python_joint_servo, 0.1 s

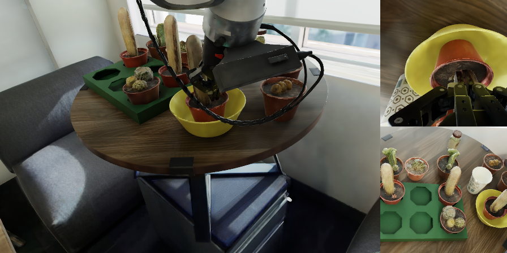R joints -39 23 10 -102 25 118 -111, 590 -240 97, 16 40 -90, -92 39 1, 6. Camera 229 -578 379, 52 62 -59, 71 -70 -11
arm.servo_j([-0.684, 0.397, 0.167, -1.772, 0.437, 2.066, -1.936])
arm.gripper.move(0.006)

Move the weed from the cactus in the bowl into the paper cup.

arm.servo_j([-0.677, 0.407, 0.156, -1.677, 0.414, 1.995, -1.888])
arm.gripper.move(0.000)
